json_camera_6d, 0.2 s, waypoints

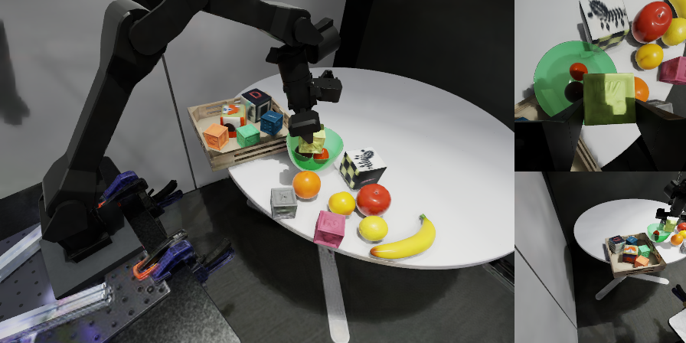R 123 -95 603, 32 70 64, -9 70 -71, 50. Camera 501, 0 -71 -70
{"arm": {"position": [0.123, -0.095, 0.603], "rotation": [0.942, -0.169, -0.290, -0.093, 0.698, -0.710], "gripper": 0.050}}

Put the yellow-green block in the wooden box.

{"arm": {"position": [0.072, -0.161, 0.666], "rotation": [0.945, -0.261, -0.197, 0.045, 0.701, -0.712], "gripper": 0.045}}
